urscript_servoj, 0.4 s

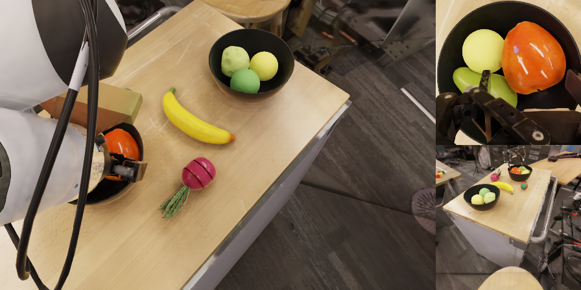R joints -11 38 -11 -75 15 87 41, 594 -147 75, -36 28 -89, 86 46 -20, 83. Camera 879 -195 553, -30 35 -89, 76 65 0
servoj([-0.1847, 0.6560, -0.1838, -1.3129, 0.2584, 1.5243, 0.7169])
rq_move(14)

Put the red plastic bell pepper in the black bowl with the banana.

servoj([-0.1717, 0.6370, -0.1855, -1.4088, 0.2788, 1.6086, 0.7358])
rq_move(15)
